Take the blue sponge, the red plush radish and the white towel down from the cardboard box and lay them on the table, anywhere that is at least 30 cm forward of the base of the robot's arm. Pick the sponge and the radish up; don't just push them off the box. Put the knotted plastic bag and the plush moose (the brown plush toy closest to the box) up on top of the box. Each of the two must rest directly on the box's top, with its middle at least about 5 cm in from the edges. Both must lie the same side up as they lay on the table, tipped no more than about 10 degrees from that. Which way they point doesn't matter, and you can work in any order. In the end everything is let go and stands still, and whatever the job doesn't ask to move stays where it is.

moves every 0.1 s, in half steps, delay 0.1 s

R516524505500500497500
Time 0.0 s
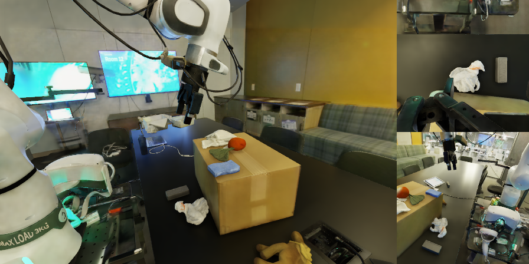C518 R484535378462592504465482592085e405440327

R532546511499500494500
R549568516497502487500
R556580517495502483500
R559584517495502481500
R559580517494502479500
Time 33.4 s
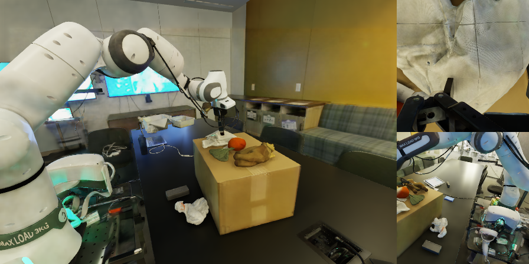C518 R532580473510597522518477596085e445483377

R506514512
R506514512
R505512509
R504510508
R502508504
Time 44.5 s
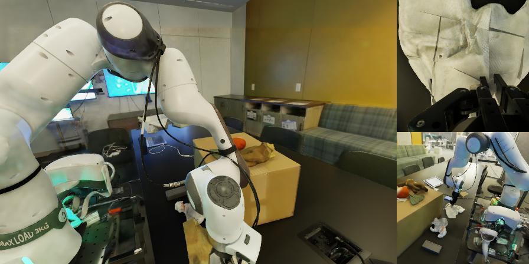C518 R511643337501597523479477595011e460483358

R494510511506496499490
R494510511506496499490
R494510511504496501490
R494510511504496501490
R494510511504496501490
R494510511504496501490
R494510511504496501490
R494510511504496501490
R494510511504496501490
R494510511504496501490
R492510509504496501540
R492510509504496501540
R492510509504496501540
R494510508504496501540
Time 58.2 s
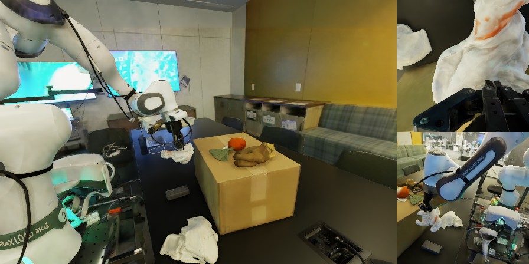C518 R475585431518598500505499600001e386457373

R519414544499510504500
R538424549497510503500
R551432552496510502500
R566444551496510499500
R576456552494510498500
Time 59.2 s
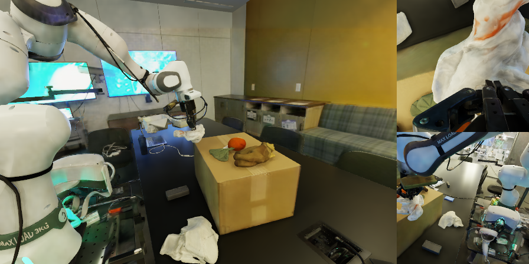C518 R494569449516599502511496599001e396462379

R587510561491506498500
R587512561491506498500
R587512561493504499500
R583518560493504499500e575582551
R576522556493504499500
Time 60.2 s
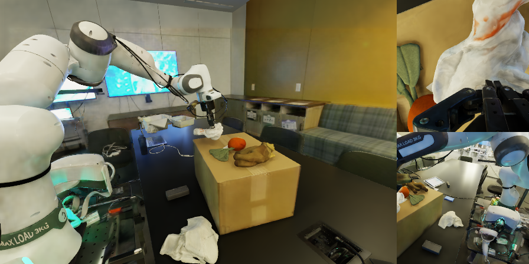C518 R518574463517599500513497599001e414480391

R511530514494506501500
R510524513494504501500
R508518512494504501500
R505518509496506502500
R504520508496506502500
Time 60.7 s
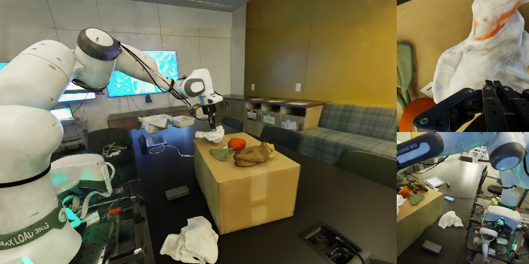C518 R520578463517598500513498599001e416483393

R502522507496506502500
R501518508496504502499
R501514508
R500510510
R501506508
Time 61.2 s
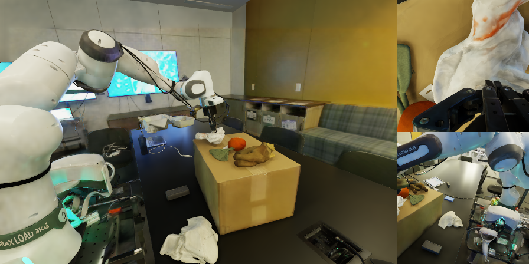C518 R520580463517599500513498599001e417485394

R501506508
R499506507
R502506504
R502504501
hold
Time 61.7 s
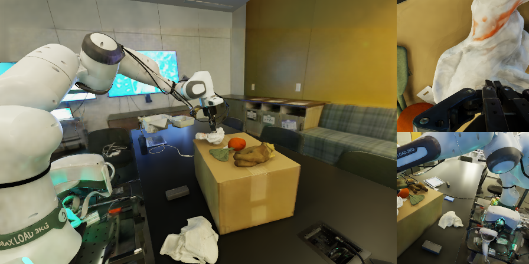C518 R520581465516599498514500599001e417486394

hold
R500496497
R498496499
R497498497
R498498496
R498498496
R498498496
R498498496
R498498496498500499540
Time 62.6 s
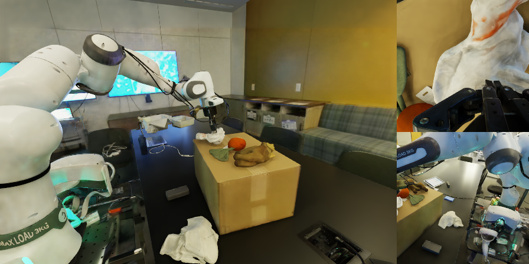C518 R520581465516599498515500599001e418487394

R497498497498500499540
R497496497500500500540
R496496499500500500540
R496496499500500500540
R496496499500500500540
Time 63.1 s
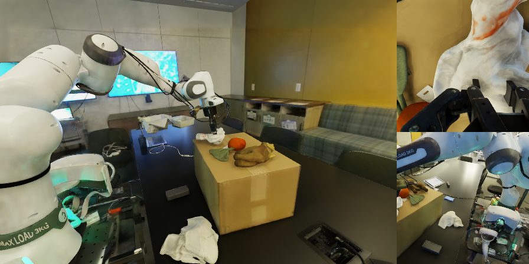C518 R520581464517599497515500599038e418487394

R496496499500500500540
R496496499500500500538
R493470499500500500529
R490444497500500500521
R496428486503500503512
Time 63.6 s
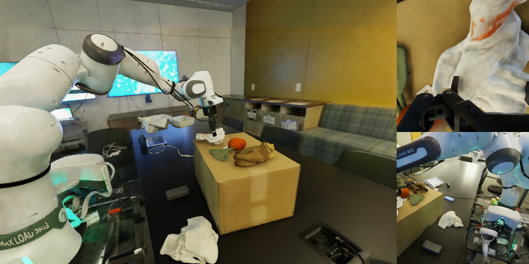C518 R520578465517598497514500599081e417485394

R502420476505500507500
R519442454507500511500
R536466437509496515500
R549492427509494515500
R558506426510492516500
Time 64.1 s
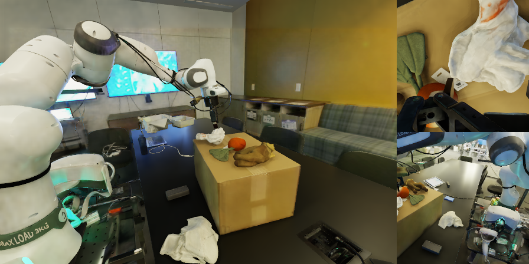C518 R524567457513599499517499599085e419479389

R556516434513492516500
R552518442515490517500
R532514467513490513500
R530512473511490512500
R526510480512492510500
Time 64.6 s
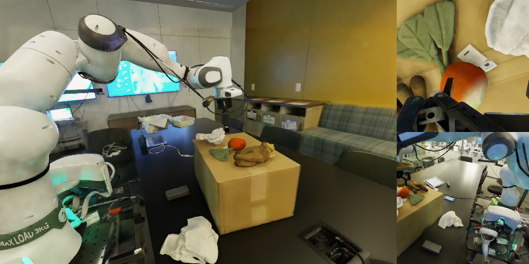C518 R534569443506600502516497599085e427478385

R526510480512492510500e540498479
R523508488511492509500
R522506489511492506500
R522502492509492505500
R519502495507492503500
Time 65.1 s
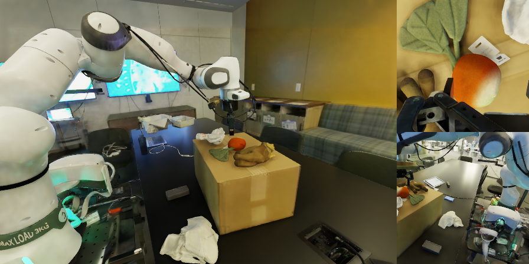C518 R538570438503600505515494599085e431477383

R518504497507492503500
R520506498507494503500
R520506498507494503500
R520504498507494503500
R520504498507492503500
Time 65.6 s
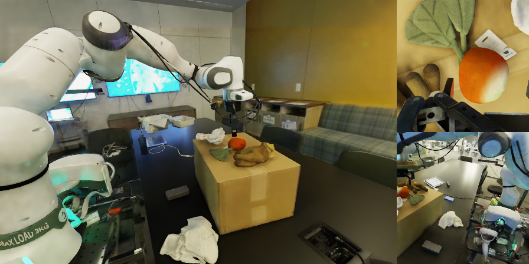C518 R540571435502600505515494599085e433477382

R517504504507492503500
R514504509507494503500
R511504512507494503500
R510504513509494502500
R510504513507494501500
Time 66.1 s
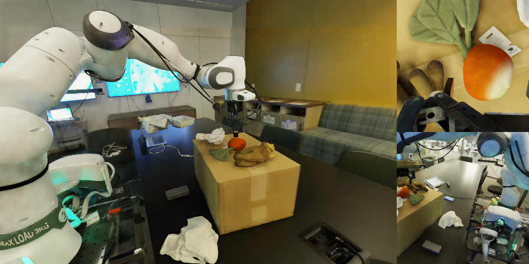C518 R541571434501600506515494599085e434477381

R510504513507494501500
R511504509504494501500
R511504506
R507504503
R506506502
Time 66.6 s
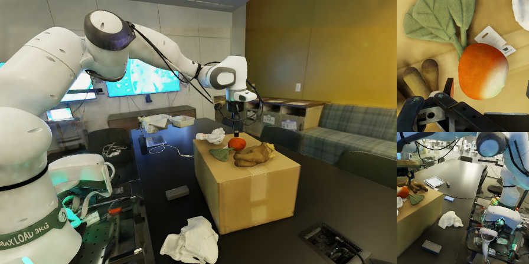C518 R542570435500600509512491599085e435478381

R503506503
R502506501
R500504500
hold
hold
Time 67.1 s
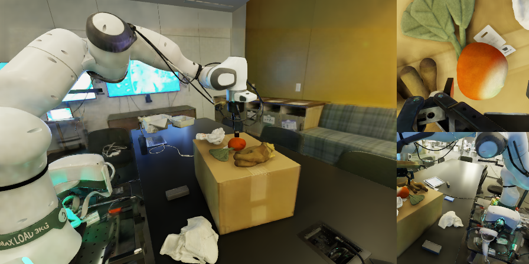C518 R542572436500600509512491599085e435479381

hold
R500496497
R500498497
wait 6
R499522502500502490500
R500544503498502480500
R502564504498502480500
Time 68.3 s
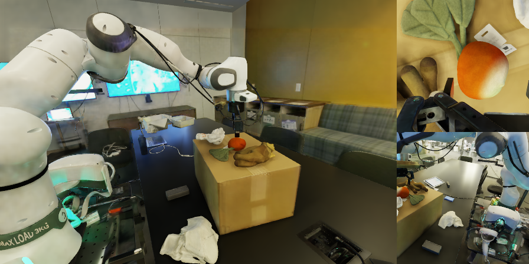C518 R543573436503600509512491599085e435479382

R499572502499502486500
R501560498499502492500
R508548496499502494500
R510538498
R510534500
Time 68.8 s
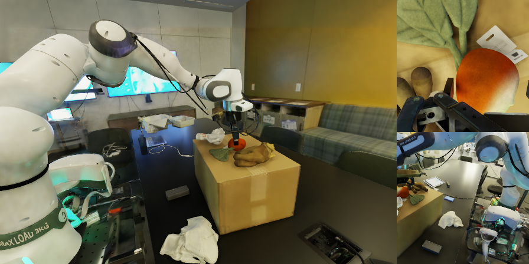C518 R542583436507600507513492599085e433482385

R510530503
R510528503
R509524505
R511524506
R511524506
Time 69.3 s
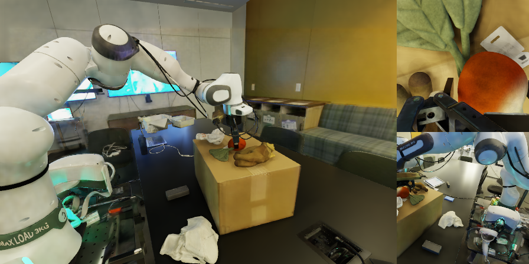C518 R542587436507600506513493599085e433484386

R511524506
R511520506
R512518504
R512514504
R512512504
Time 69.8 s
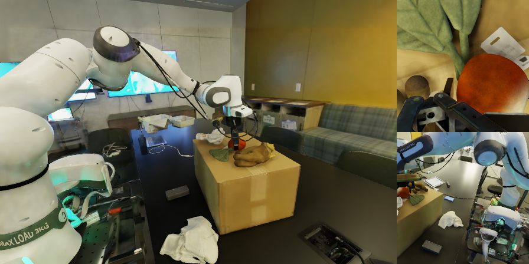C518 R542588436508600506513493599085e434485386

R512512504
R512512504
R509510505
R506508502
R502504504
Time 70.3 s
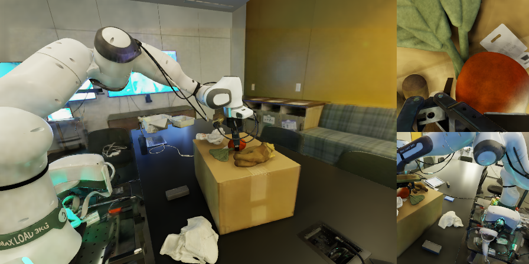C518 R544590436509599508513491599085e434485386

R500502503
hold
hold
hold
hold
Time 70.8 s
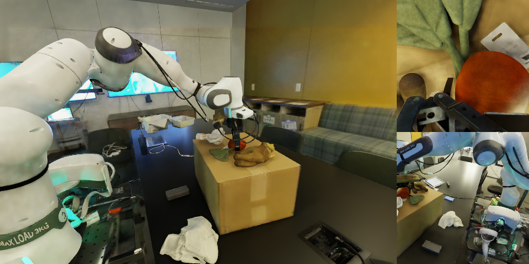C518 R544590437509599508512491599085e435485386

hold
R498500499500500500460
R498500499500500500460
R498500499500500500460
R493506497499500502460
R492508494499500502460
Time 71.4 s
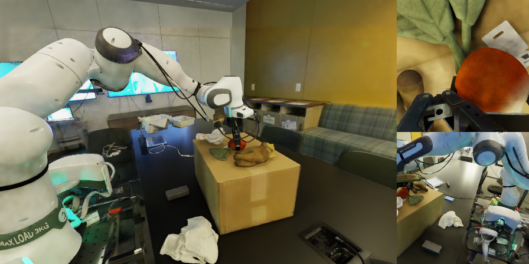C518 R545589437510599508512490599073e435485386

R492508494499500502460
R492506494499500502460
R492506494
R492506494
R492506494
R492506494
R489478491
R486448489
R476428473
R463410457
R447404444500504500490
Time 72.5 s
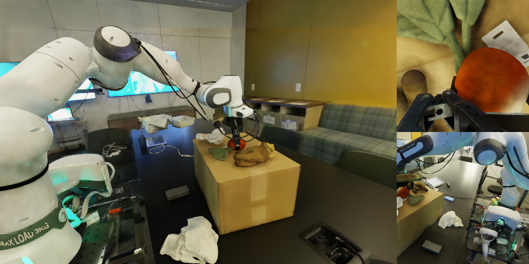C518 R543587435510599507512492599073e432482385

R434406436
R418420436503504503490
R411436438504504501490
R405450446506504499490
R401460453506504499490
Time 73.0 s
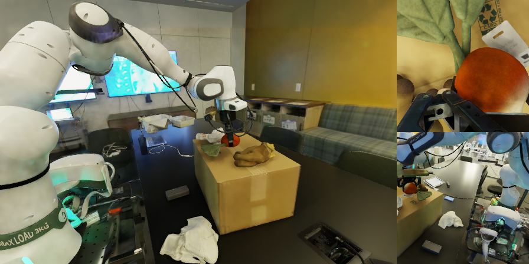C518 R531579425509599505514493599073e423470381

R398466461506506499490
R397470468506506499490e442416425
R397472471506508499490e449420420
R399474475506510499490
R399476475508510499490
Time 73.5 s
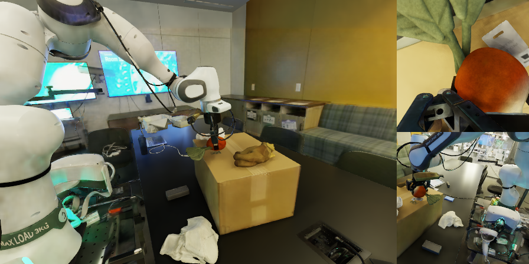C518 R513580420509600504514495599073e412459374

R402478475508512499490
R403484473510512500490
R405488474510512500490
R409498475509512502490
R411506477510512503490
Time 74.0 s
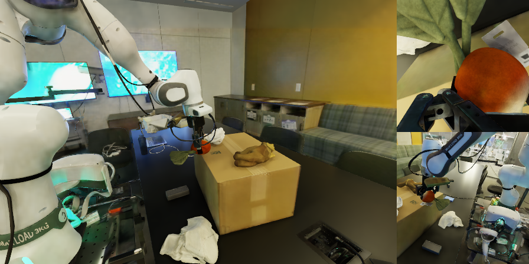C518 R495582415511599503516495599073e405452365

R420522481510512503490e501468439
R430536485509512502490
R448550488509512502490
R461560497510512500490
R477568502508512499490
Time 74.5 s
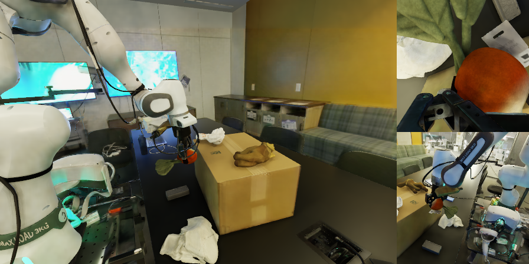C518 R480592412509600505519494598073e403450363

R497574500507508498490
R513580500503506497490
R522584502503506497490
R531584507503504497490
R534586515504504495490
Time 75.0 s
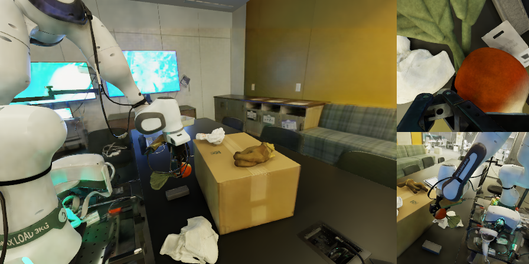C518 R475609410508600505522493597073e407457372

R539586519504504495490
R542586521504504495490
R544588522504504495490
R547588525504504495490e574576545
R549590525504502495490e579578539
